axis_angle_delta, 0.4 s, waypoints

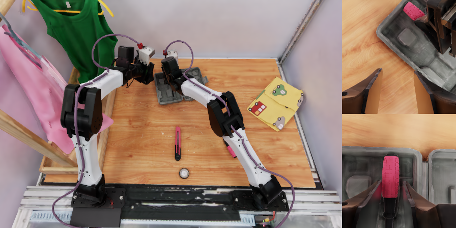R 587 44 39, 83 17 -52, 21 -98 2, 28. L 536 144 104, 64 -49 -59, -60 -80 2, 41. Camera -118 11 854, 51 3 -86, 2 -100 -2

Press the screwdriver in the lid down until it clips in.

right position: 0.3 0.2 2.3; rotation: 0.60 -0.79 -0.12 1.9; gripper: 2.8
left position: 0.0 0.0 0.0; rotation: 0.07 0.27 0.96 0.3; gripper: 4.1
